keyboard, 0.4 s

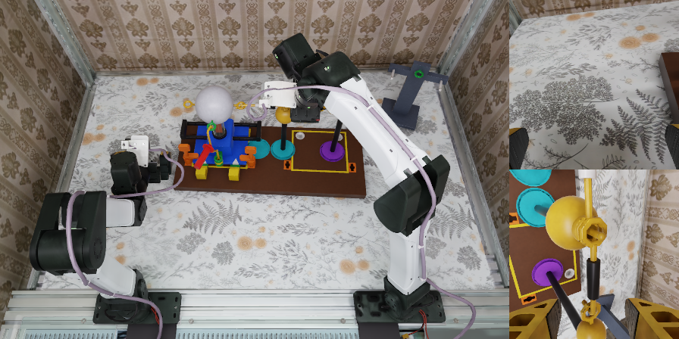R 94 700 577, 1 86 52, 5 -52 85, 43. L -324 883 556, -8 43 90, 99 10 5, 93. Camera 959, -2 87 50, 100 3 0

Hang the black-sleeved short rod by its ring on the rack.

R> a1
